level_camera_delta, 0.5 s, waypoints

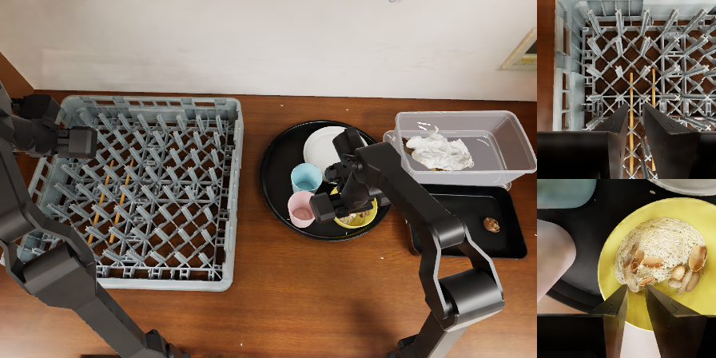R 183 750 281, -2 100 -2, 96 2 29, 17. L -438 605 376, 0 92 38, 100 1 -3, 13. Camera 805, -1 90 44, 100 1 0

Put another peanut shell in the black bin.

R499524504500500501500 L500500500500500500500
